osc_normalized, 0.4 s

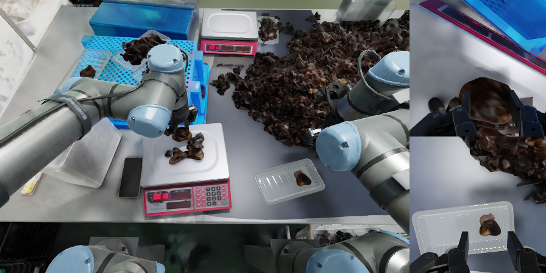R 349 -351 197, 0 0 -100, 16 -99 0, 45. L 410 88 158, -1 0 -100, 58 -81 -1, 44. Camera 75 2 759, 46 0 -89, 1 -100 0

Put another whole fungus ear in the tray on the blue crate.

[0.011, 0.602, 0.016, 0.000, 0.000, 0.000, -0.04, 0.000, -0.001, 0.112, 0.000, 0.000, 0.000, 0.92]
